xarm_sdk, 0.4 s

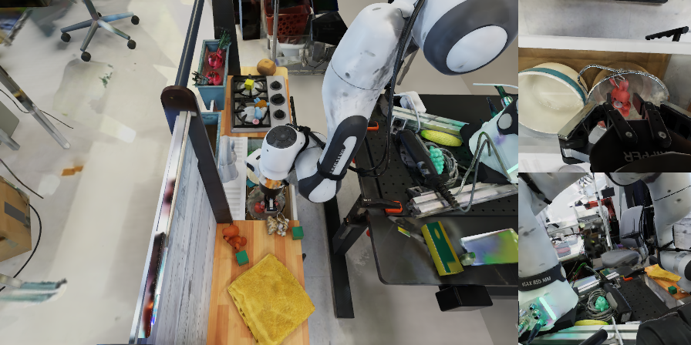R 584 48 -47, 7 1 -100, -9 100 0, 44. Camera 589 478 815, 3 -54 -84, -100 -5 0
arm.set_servo_cartesian([583.6, 48.1, -46.9, 179.8, 4.1, -174.9])
arm.set_gripper_position(412)

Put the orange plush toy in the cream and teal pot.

arm.set_servo_cartesian([588.0, 56.0, 58.2, 179.4, 4.9, -177.7])
arm.set_gripper_position(417)
